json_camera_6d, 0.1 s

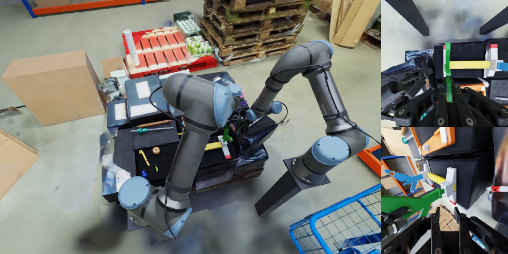R 314 50 1279, -62 78 4, 63 46 63, 41. L 230 -4 1203, 1 62 79, -98 18 -13, 13. Camera 1146, -1 -61 -79
{"right": {"position": [0.314, 0.050, 1.279], "rotation": [-0.475, -0.413, 0.777, 0.626, 0.463, 0.628], "gripper": 0.041}, "left": {"position": [0.230, -0.004, 1.203], "rotation": [0.218, 0.768, -0.602, -0.976, 0.178, -0.126], "gripper": 0.013}}

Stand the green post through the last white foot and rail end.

{"right": {"position": [0.314, 0.051, 1.279], "rotation": [-0.474, -0.413, 0.778, 0.626, 0.463, 0.628], "gripper": 0.041}, "left": {"position": [0.230, -0.001, 1.207], "rotation": [0.220, 0.767, -0.603, -0.976, 0.180, -0.127], "gripper": 0.000}}
